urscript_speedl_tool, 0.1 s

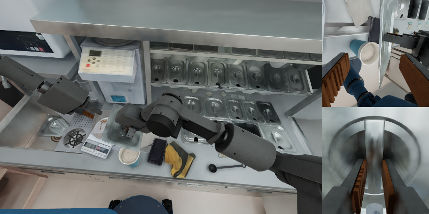R -124 489 253, -55 82 16, -82 -57 7, 13. L -228 408 261, 60 80 -4, 80 -60 -6, 45. Base. Camera 908, 3 81 59, 100 -3 0

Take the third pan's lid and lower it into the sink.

speedl(in_tool([0.006, -0.004, 0.002, 0.00, 0.00, 0.00]), a=5) # right
rq_move(255) # right
speedl(in_tool([0.005, -0.002, -0.005, 0.00, 0.00, 0.00]), a=5) # left
rq_move(93) # left
set_base([0.000, 0.000, 0.00])
